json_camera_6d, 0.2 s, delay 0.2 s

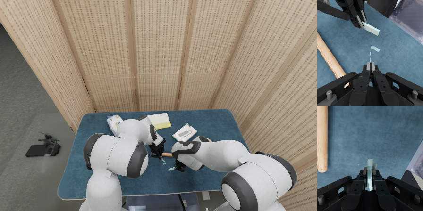R 118 410 1065, -39 68 62, 21 73 -65, 7. L 14 358 1101, 36 86 38, -69 51 -51, 1. Camera 1154, 3 -67 -74
{"right": {"position": [0.118, 0.410, 1.065], "rotation": [0.894, 0.124, 0.431, 0.214, 0.725, -0.654], "gripper": 0.007}, "left": {"position": [0.014, 0.358, 1.101], "rotation": [0.627, 0.080, -0.775, -0.693, 0.512, -0.507], "gripper": 0.001}}

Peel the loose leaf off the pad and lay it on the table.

{"right": {"position": [0.118, 0.410, 1.065], "rotation": [0.894, 0.125, 0.430, 0.214, 0.725, -0.655], "gripper": 0.000}, "left": {"position": [0.011, 0.354, 1.102], "rotation": [0.625, 0.080, -0.776, -0.694, 0.512, -0.506], "gripper": 0.000}}
